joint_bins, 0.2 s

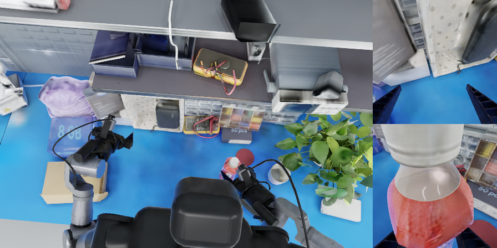R joints 11 -74 27 -143 2 20 -40, 317 -139 162, 70 58 -43, 63 -77 -1, 61. L joints -3 30 23 -127 46 74 102, 437 324 192, 79 -19 -59, -27 -96 -4, 103. Camera -11 15 1320, 40 3 -91, 8 -100 1

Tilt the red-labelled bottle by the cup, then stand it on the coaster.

139 129 117 129 131 125 132 51 128 128 128 128 128 128 128 255
